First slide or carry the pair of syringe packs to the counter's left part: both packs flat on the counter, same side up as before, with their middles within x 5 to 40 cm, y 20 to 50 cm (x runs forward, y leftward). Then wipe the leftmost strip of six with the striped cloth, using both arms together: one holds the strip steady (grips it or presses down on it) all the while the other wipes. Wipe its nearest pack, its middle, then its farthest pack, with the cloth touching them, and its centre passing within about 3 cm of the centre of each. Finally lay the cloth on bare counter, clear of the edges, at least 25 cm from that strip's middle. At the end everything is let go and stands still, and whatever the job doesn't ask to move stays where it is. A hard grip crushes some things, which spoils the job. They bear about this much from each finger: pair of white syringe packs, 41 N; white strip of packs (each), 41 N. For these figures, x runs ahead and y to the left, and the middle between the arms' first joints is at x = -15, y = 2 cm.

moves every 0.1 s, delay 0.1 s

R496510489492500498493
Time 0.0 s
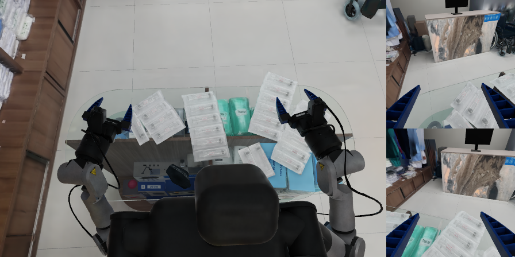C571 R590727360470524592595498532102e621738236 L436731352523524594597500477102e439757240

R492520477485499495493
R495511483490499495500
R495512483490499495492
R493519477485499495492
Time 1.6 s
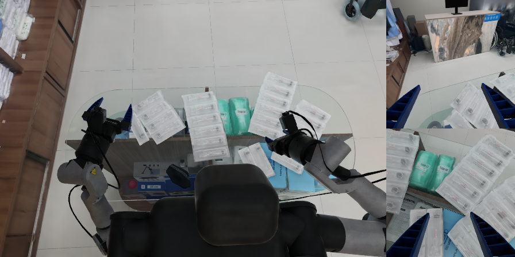C571 R581754327482585549593500536065e641700251 L436731352523524594597500477102e439757240

R495513483489499495495e503460521
R497511487491498496492e500455520
R497515482488499495493
R497514483489499495500
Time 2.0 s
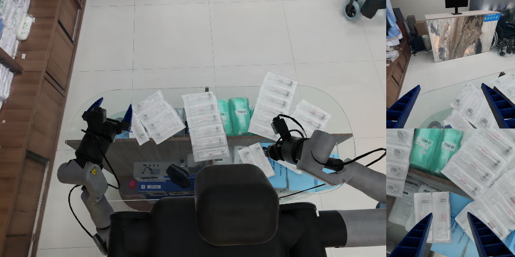C571 R578761319487594532593500537055e641688260 L436731352523524594597500477102e439757240

R498506493495499497500
R496505494496500499492e497497511
R497507492494500499492e497497513
R498507493494499498495
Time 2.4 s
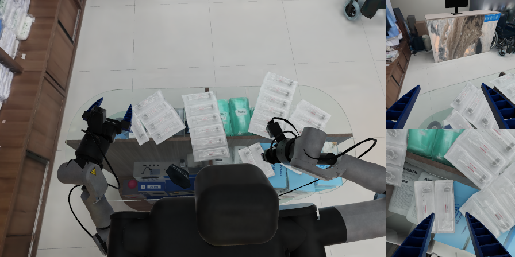C571 R577764315490597524593500538048e639687267 L436731352523524594597500477102e439757240

R498505495496500498500
R496504495497500499500e497498509
R497504495497500499500e497493508
R500504495496500498500
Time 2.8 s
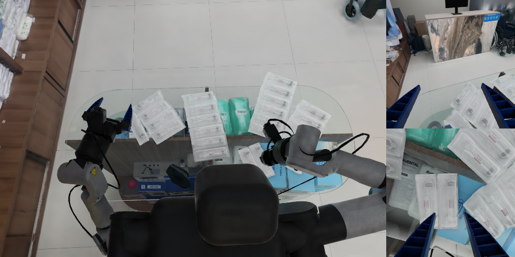C571 R576766312492598518592500538047e638689271 L436731352523524594597500477102e439757240

R499504495496500499500
R498503497e498495505
Re499492503
hold
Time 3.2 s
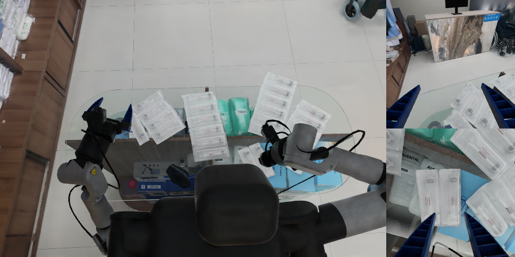C571 R576768311493599515592501538047e638688272 L436731352523524594597500477102e439757240

hold
hold
R500515499503500501500
R500530498506500502500
R502534490505500502500
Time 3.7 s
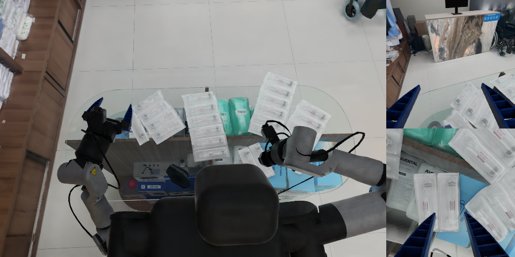C571 R576773312492597521592500538047e638689271 L436731352523524594597500477102e439757240

R502525491
R501518493
R499515498
R500516499
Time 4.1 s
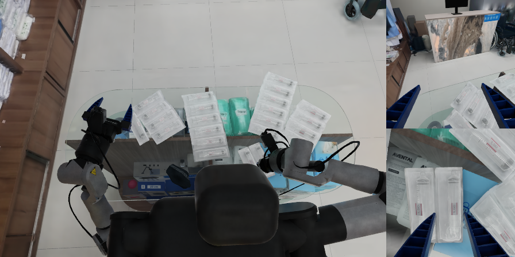C571 R576781310491597523592500539047e639692268 L436731352523524594597500477102e439757240

R500510499499500500492
R500504499499500500492
R500501500500500500484
R500500500500500500484
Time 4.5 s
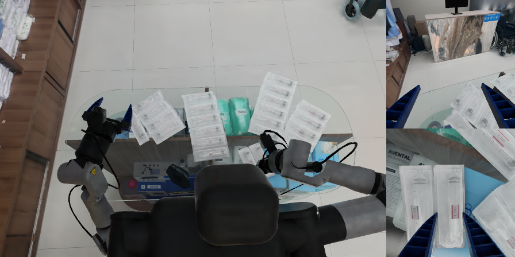C571 R576784310491597523592500538035e639695268 L436731352523524594597500477102e439757240

R500500499500500500484
R500500499500500500484
R500500500500500500484
R500500501500500500492
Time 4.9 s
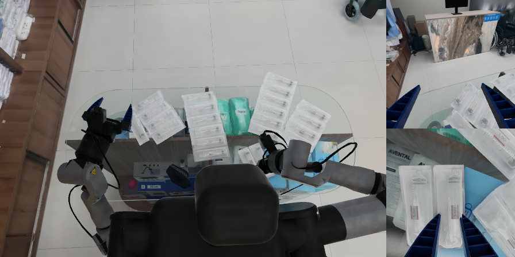C571 R576784310491597523592500538028e639694268 L436731352523524594597500477102e439757240

R500500500500500500492
R500476500500500500492
R500452500
R502464507
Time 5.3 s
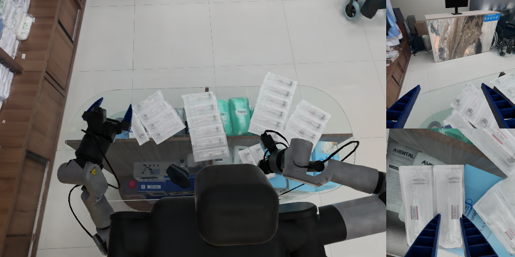C571 R576775308490597520593501538028e639690268 L436731352523524594597500477102e439757240

R501488506
hold
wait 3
R486495501500496500490 L499500500499503502500
R471490502500491500490 L499499500498507505500
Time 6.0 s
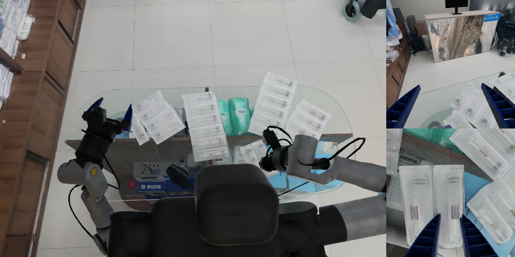C571 R575771310491597522592499540028e638687270 L436732352524525594597501475102e437756240

R462488503500488501490 L497498500498508506500e470486500
R475492502501492501490 L498498500499505503500e477489496
R475496503501493501490e489505522 L498501500498505503500
R469498501500491501490e483507531 L499501500498507505500
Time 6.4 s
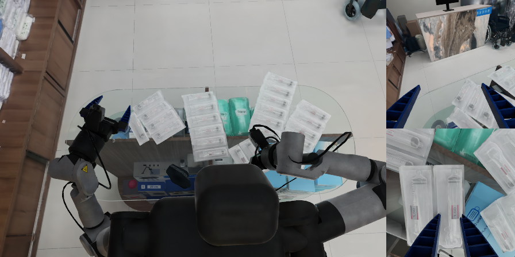C571 R563768310488597521586500551028e633696280 L436731352532529590594505465102e428752240

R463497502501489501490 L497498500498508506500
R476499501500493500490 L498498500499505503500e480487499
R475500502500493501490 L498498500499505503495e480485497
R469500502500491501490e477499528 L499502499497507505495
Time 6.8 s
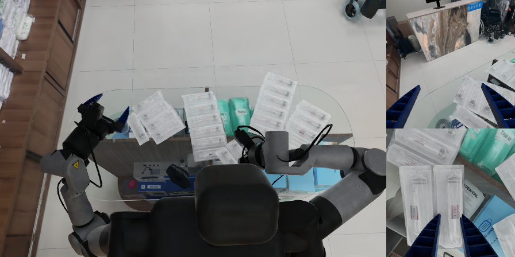C571 R551767310484597519579501561028e625699291 L435730352538533586589510456101e421747242

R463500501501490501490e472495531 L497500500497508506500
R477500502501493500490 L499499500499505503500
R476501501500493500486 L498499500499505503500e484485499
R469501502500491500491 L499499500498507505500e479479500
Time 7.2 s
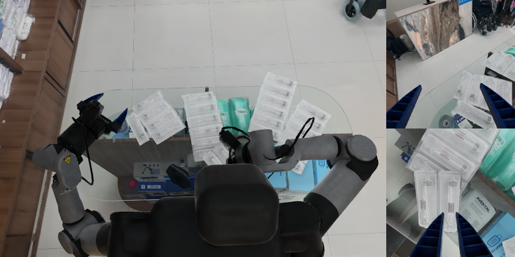C571 R538768310481597518570501571013e616699300 L434730351545538581583515447098e414741243

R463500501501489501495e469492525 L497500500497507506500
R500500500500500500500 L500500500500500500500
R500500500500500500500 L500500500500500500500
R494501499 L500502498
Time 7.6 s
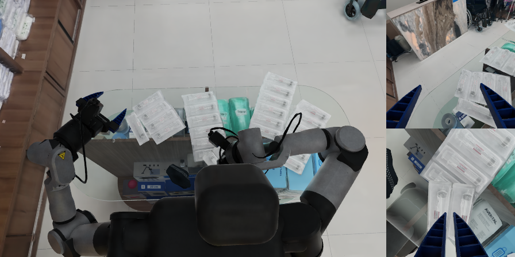C571 R533767310479596517567501574011e611698304 L434730351546541579581516444098e411737243

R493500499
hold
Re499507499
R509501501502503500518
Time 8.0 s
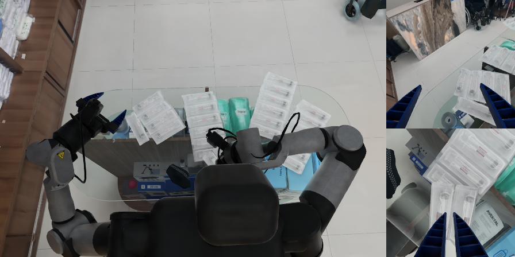C571 R532767310479596518566501575014e612697304 L434730351547541578580517443098e410737243

R517502501505507500518e514486492
R523502500506508499528e516480491
R524501500506507498520
R513512500505504501510
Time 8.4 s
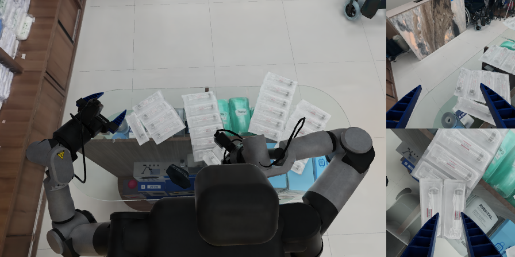C571 R539768312480594528574495567045e616696301 L434730351547541578580517443098e410737243

R504524500505501503500
R502525497503500503500
R501519495502500502500
R501515497502500502500
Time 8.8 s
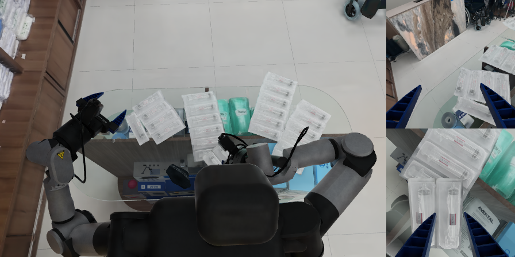C571 R539776312477592533574495567045e619701297 L434730351547541578580517443098e410737243

R500515497502500503500
R502510497502500501491e504516491
R503504496500500499491e502512495
R499500499500500500482
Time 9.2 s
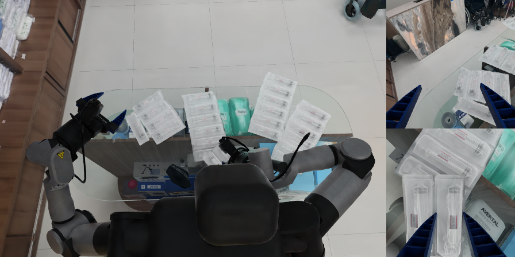C571 R540779312475591534574495567038e620704295 L434730351547541578580517443098e410737243

R500499500501500501482
R500500499501500500482
R501500500501500500482
R499499499501500501491
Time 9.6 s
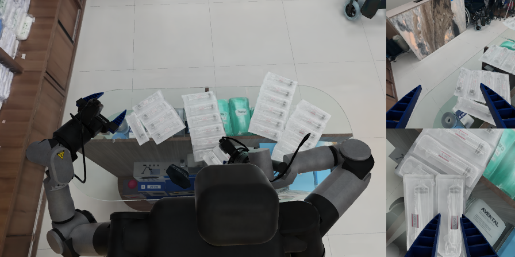C571 R539779312475591534574496567028e620704295 L434730351547541578580517443098e410737243

R501499500501500500491
R501476499493501497491
R501453498485501495490
R496461512495500498490
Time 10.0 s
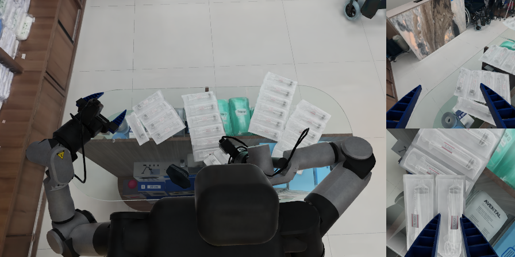C571 R541772308480596520574501567028e619701297 L434730351547541578580517443098e410737243

R497484513
R500498501
hold
hold
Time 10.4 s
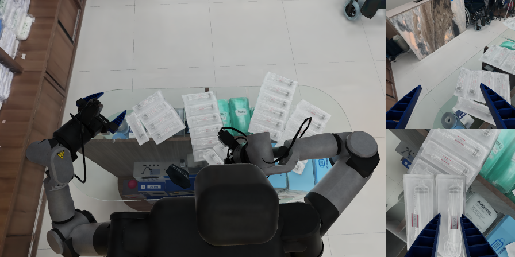C571 R540768311480595522574500567028e616696300 L434730351547541578580517443098e410736243

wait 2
R485498501500496500490 L499500500499503502500
R470497502501491501490 L498499500499505503500
R463496501501489501490 L497497501499506504500
R476498500500493500490e479488515 L499499500499504503500e486481499
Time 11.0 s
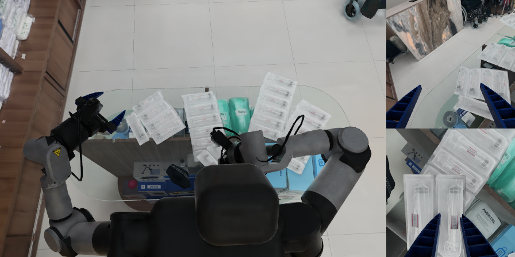C571 R530766311477595521568500574028e610696305 L433730351550544574576519438098e408733244

R475499500500493500490e479485515 L499498500499504502500e485479497
R471500503501492500490 L497503498497506504500
R463500501501490501490 L496501500497506504500
R476501500500493500490 L498498501499504503500
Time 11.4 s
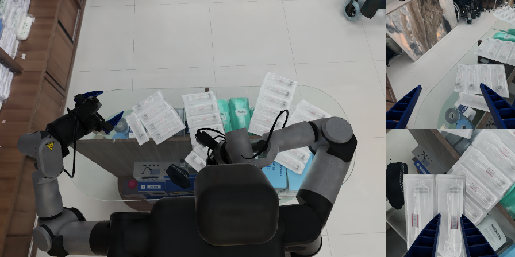C571 R518766311474595518559500581028e599693310 L432729351553548569570521432098e403726245

R476501500500493500490e477488510 L499498501499504503494e491482500
R469502500500491500490e471486511 L498499500498506503494e489477501
R465501502501490500490 L496501499498506504500
R476501501500494500490 L498501500499503503500
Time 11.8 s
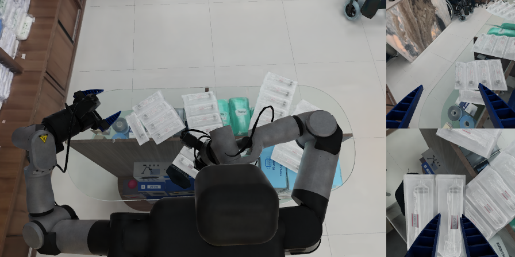C571 R506766311472595515548500588028e589691314 L431728351556552564563523426093e400719247

R476501500500494500490 L499499500499504503500
R469502501500491500490e471492505 L498499500498506503500e492478504
R463502500500490500490e467491505 L497498501498506503500e491474504
R477501503501494500490 L496501500498503503500
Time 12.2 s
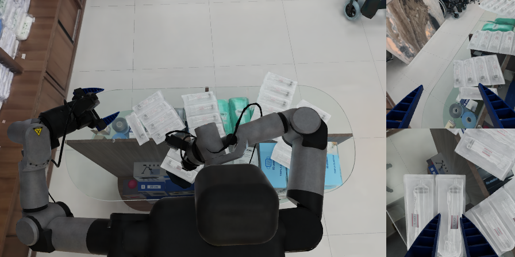C571 R494767311470595512537500593028e578691316 L431727351559556559556524421093e398714249

R476502500500494500490
R470503501500492500490
R463501500500491500490 Le497490496
R476501501500494500490e478495499 Le496488495
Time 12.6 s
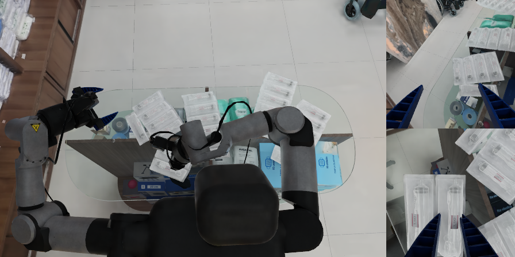C571 R482768311469595508527500596028e567690316 L431727351559556558555524420093e397711250

R475500501500494501490 L499503499
R470502502501491500490
R463502500500491500490
R475501500500495500490
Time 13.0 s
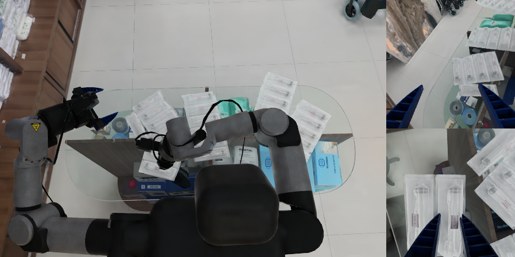C571 R470768310468595505515500599028e556690314 L430728351558557558555524420093e397708249

R475503501500495501490 Le497490497
R469506501500492501490 Le497490497
R465507500500492500490
R474514501500496500490
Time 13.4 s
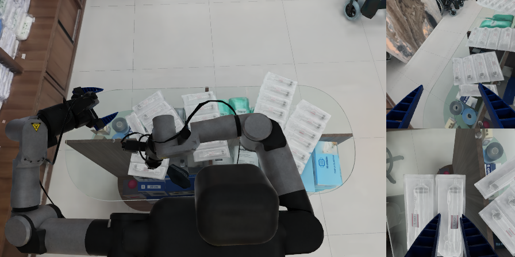C571 R457771310467594501504500600028e545694310 L430728351558557558556524420093e396707248

R483519501
R490521501
R491517499500499500490
R493514500
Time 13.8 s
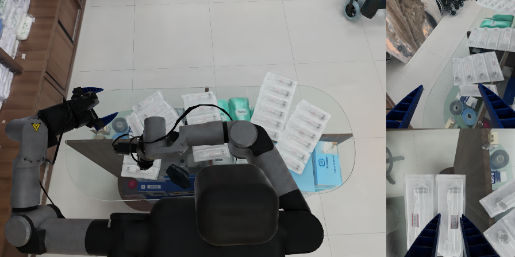C571 R453777310467594501503500600028e539696307 L431728351558557558555524420093e396706248

R495511500e492499496
R496509500e491488497
R499507502
R501507504 Le499494498
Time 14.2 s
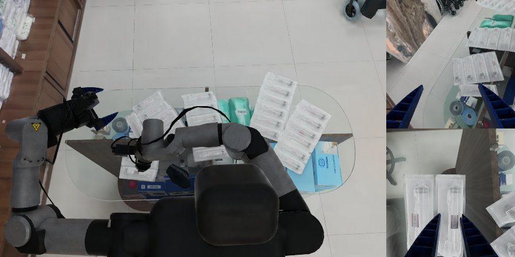C571 R451781310466594501503500600028e536695305 L431727351559557558555524420093e396706248

R501507501 Le499494498
R501507502
R501507502
R501505501500499499517
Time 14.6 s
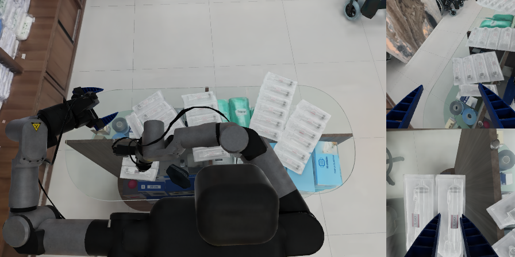C571 R451783310466594501503500600028e535693305 L431728351558557558555524420093e396705247

R501503501500499499517
R499501501500500499511
hold
hold
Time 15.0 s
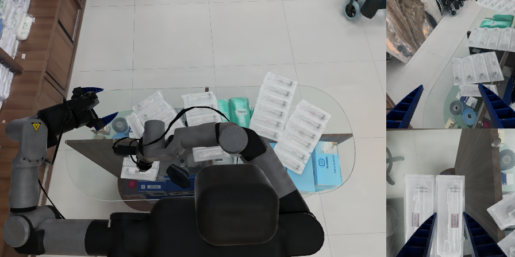C571 R451783310466594501503500600043e536692305 L431728351558557558556524420093e396705247

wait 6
R503485500500500500500
R507471500
R508463502
R505476501
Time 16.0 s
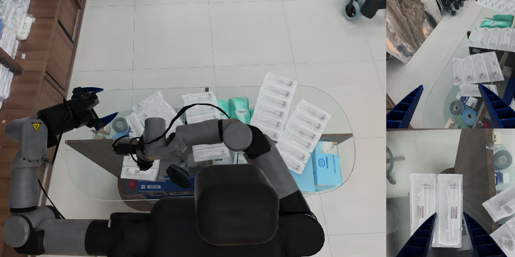C571 R454773310466594501503500600043e541687308 L431728351558557558555524420093e396705247

R514484502500498504500 L508506492499504503500
R527486501500496506500 L517512483498509506500
R533485504500496505500 L520515480497510507500
R534488502500496505500 L519515481497509507500
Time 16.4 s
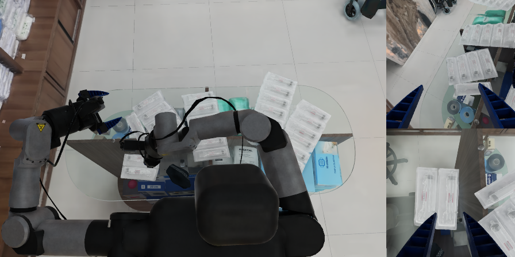C571 R462768311460592499498500600043e552682312 L436731346560562551546525415093e395704247

R534489503500497507500 L518515481497510507500
R536491503499497507500e553505507 L518515481497510506500
R524496502500498504500e534508503 L512509489499506504500
R523497501499499504500 L512508488499506504495e499490499
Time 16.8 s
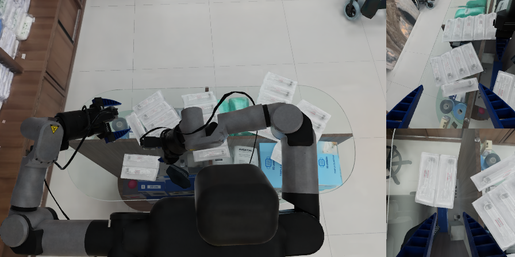C571 R475765314453588497495500600043e571682315 L444737339561568541533525409093e395702247

R529496501499497506500 L516512484498508506495e498487500
R537498505499498507500 L518515481497510507500
R523499501499500504500 L511509489498506504500
R523499502499500504500 L512507489499506504500
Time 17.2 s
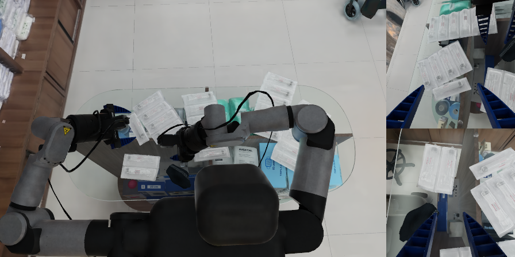C571 R486764315447584495492501600043e588684314 L450741333560574532521524405088e395699248

R530498502500498507500 L516511484498508506500
R538500506499500507500e549514482 L519513481497510506500
R524500502499500504500e531512487 L512508489499506504500
R523499502499500504500 L512508489499506504500e500491505
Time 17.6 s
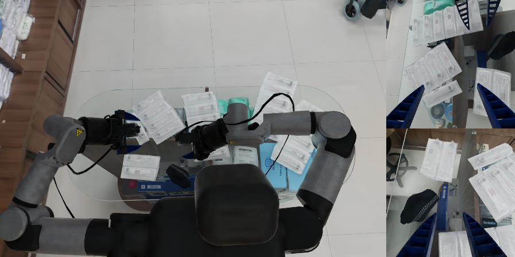C571 R497763317440580493490501599043e603687309 L456746327557579523509522403088e395698250

R530497502499498506500 L516511485498508506500e501490509
R538499506499499507500 L519513481497510507500
R524500504499500504500 L512508489499507504500
R524500504499501504500 L513507489499506503500
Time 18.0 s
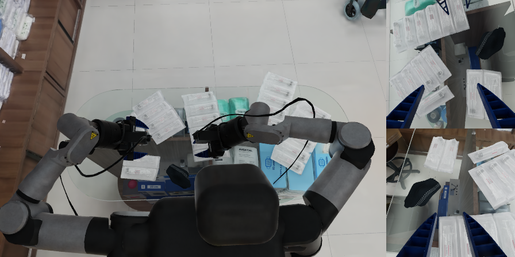C571 R509763318434574490487501599043e615690302 L463750321553583514496519402088e396696254

R530498504500499507500 L516511485498508505500
R538500507499500506500 L520513482498510506500
R525501504499501503500 L513507489499507504500e503497512
R524503505499501504500e515510482 L514507488499507504500e504496513
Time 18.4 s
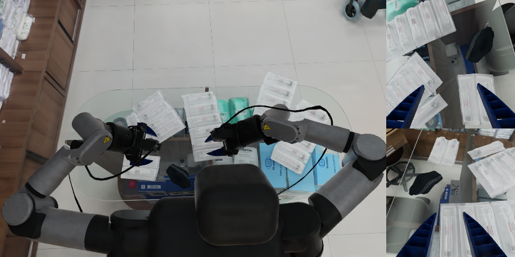C571 R521762319428568488484500599043e625693292 L470755314548588505483515403088e397699260

R530503503500499507500e517513477 L516511485498509506500
R538506506499500507500 L521513481498511506500
R536512504498501506500 L521513482498510506495
R533518504498502505500 L520512482498510506495e512502524
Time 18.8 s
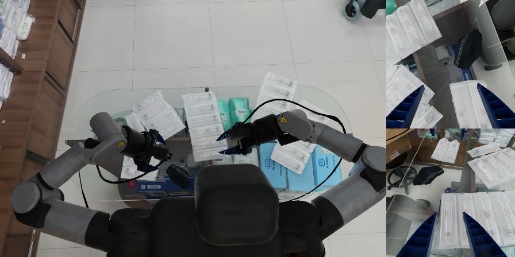C571 R532764321422561486482499598043e629696286 L476761308541591496471509405086e400700266

R528519501498501505500 L518510485499509505500e511496523
R521514501499501504500 L512507490499507504500
R510507500 L511507491499506504500
R502501500 L511507491499505504500
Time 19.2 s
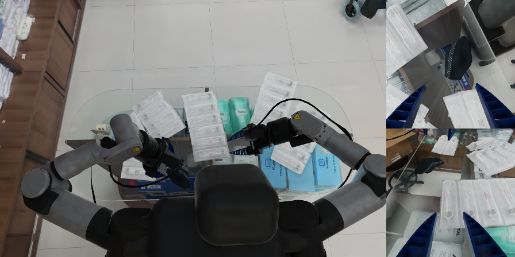C571 R541770322419556486483500599043e632700282 L482764302534594490460505408084e404701274

L511505491499505503500e508491514
L508504494500504502500e506485512
L504503496500503502500
L504503497500502502500
